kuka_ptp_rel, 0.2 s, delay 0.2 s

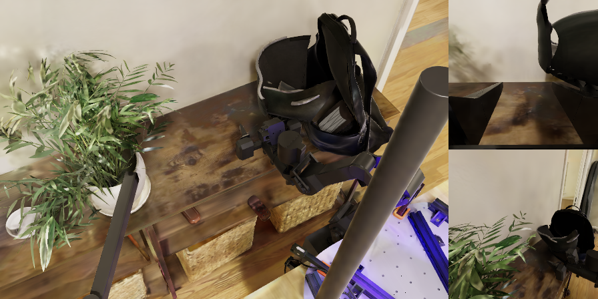R joints 19 77 18 53 23 2, 368 56 164, 99 -7 -9, -7 -100 0, 85. Camera -234 492 1060, 51 -28 -81, -49 -87 -1

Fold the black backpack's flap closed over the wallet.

PTP_REL {A1 -0.59, A2 -5.21, A3 2.35, A4 -7.33, A5 0.23, A6 -0.04}
GRIP(86.0)
